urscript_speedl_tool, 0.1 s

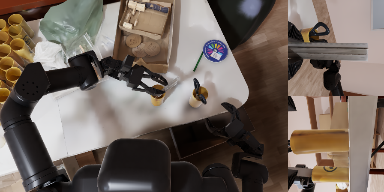R 284 1041 272, -66 -1 75, -75 0 -66, 94. L 72 938 329, 92 25 -30, -31 0 -95, 31. Camera 1138, 0 95 30, 100 0 0

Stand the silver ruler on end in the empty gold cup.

speedl(in_tool([0.000, 0.000, 0.000, 0.00, 0.00, 0.00]), a=5) # right
rq_move(1) # right
speedl(in_tool([-0.027, -0.002, 0.001, 0.00, 0.00, 0.00]), a=5) # left
rq_move(255) # left
